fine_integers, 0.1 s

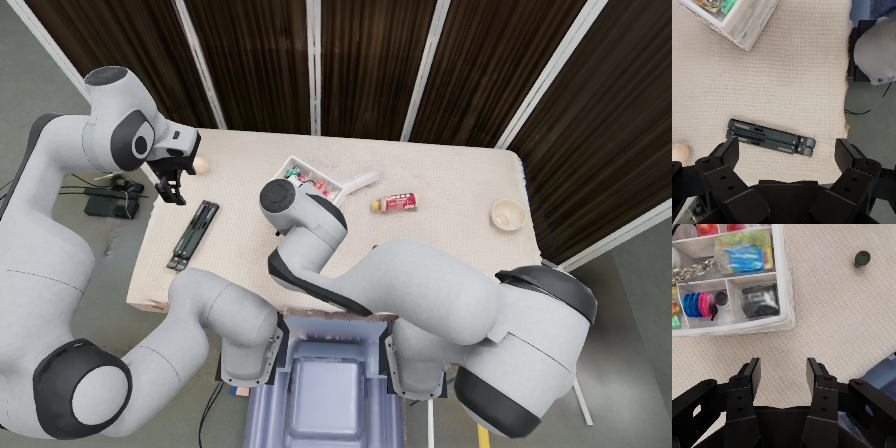R 229 102 258, 23 -5 -97, -60 -80 -10, 42. L 281 392 377, -3 -6 -100, -100 0 3, 85. Camera -175 -2 1119, 46 2 -89, 6 -100 1
22932,10164,25771,-29290,9963,-3705,4167,28077,39184,37651,21714,-21777,301,8499

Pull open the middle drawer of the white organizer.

24083,16277,20686,-30112,9223,-4146,4155,28089,39197,37679,21736,-21772,304,8500
